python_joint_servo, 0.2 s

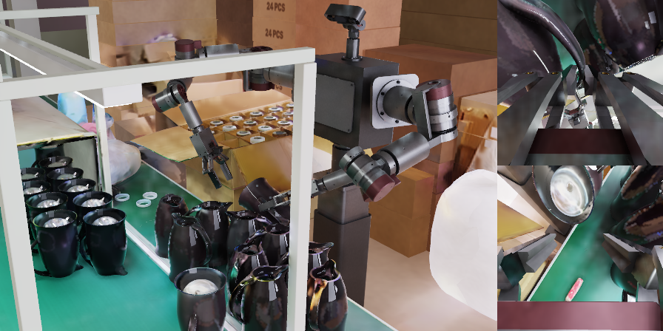R joints -4 56 -2 -68 119 74 -78, 355 -172 192, -25 41 -88, 85 52 0, 71. L joints 12 73 51 -128 24 84 82, 327 32 169, 59 -66 -46, 81 45 38, 9. Camera 1329 1414 936, -53 -78 -34, -83 56 0
right.servo_j([-0.076, 0.972, -0.029, -1.183, 2.082, 1.293, -1.369])
right.gripper.move(0.071)
left.servo_j([0.216, 1.280, 0.890, -2.233, 0.423, 1.467, 1.424])
left.gripper.move(0.009)

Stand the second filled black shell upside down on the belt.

right.servo_j([0.007, 0.850, -0.022, -1.314, 2.122, 1.288, -1.250])
right.gripper.move(0.065)
left.servo_j([0.237, 1.146, 0.966, -2.141, 0.846, 1.414, 1.284])
left.gripper.move(0.000)
